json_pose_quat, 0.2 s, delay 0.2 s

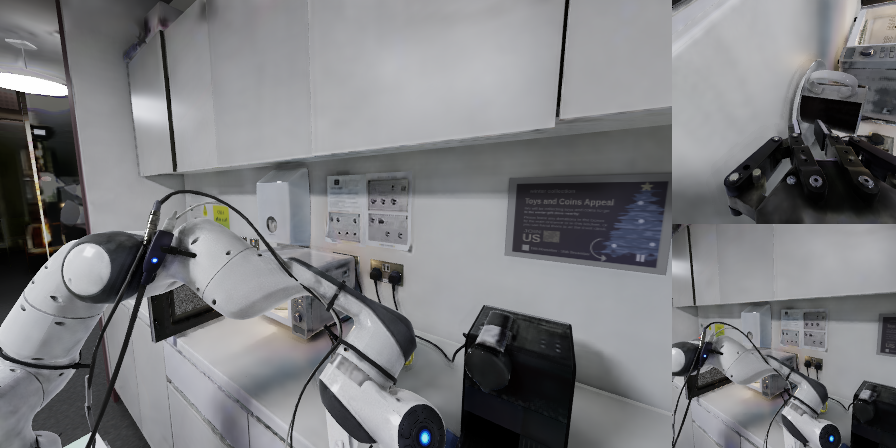R 493 -399 51, 58 62 -53, 35 40 85, 24. Camera -13 -704 541, 80 58 -13, 58 -81 -2
{"arm": {"position": [0.493, -0.399, 0.051], "rotation": [0.183, 0.313, 0.817, 0.448], "gripper": 0.024}}

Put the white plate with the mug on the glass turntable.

{"arm": {"position": [0.494, -0.405, 0.039], "rotation": [0.178, 0.320, 0.813, 0.452], "gripper": 0.025}}
